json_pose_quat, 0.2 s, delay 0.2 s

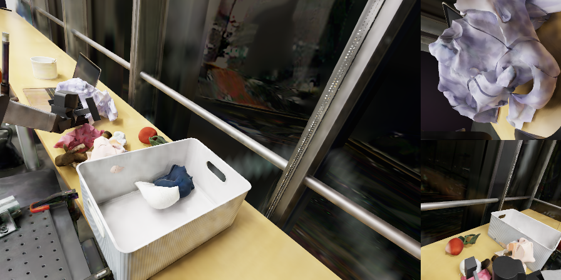R 385 580 87, 25 94 -23, 24 -29 -93, 69. Camera 281 -387 560, 62 62 -49, 77 -60 22
{"arm": {"position": [0.385, 0.580, 0.087], "rotation": [0.596, -0.784, -0.020, -0.173], "gripper": 0.069}}

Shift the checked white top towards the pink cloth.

{"arm": {"position": [0.385, 0.594, 0.063], "rotation": [0.574, -0.804, -0.003, -0.158], "gripper": 0.070}}
